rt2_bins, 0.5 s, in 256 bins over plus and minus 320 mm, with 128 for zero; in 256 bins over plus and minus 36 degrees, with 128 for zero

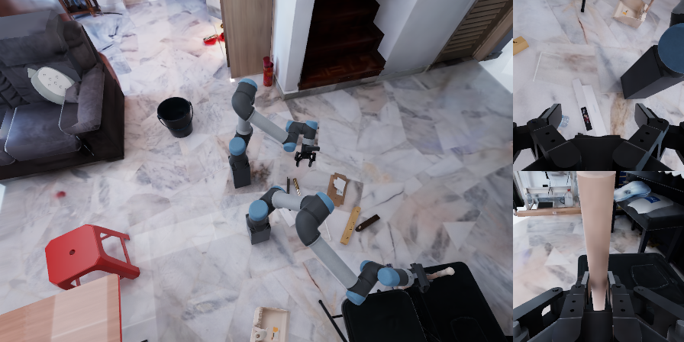R 666 -869 634, 87 -22 -44, -23 -97 2, 18. L 387 -35 499, -29 -57 -77, -95 11 28, 85. Camera -175 -786 1945, 15 48 -86, 96 -29 0

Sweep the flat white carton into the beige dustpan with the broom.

0 129 133 132 152 126 140 255 129 122 126 120 128 120 0
